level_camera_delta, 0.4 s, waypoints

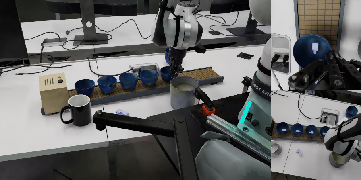R 171 587 1043, -6 98 17, 30 18 -94, 4. Camera 667, 0 54 84, 100 0 0

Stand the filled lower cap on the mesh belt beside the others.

R500498499500500500499
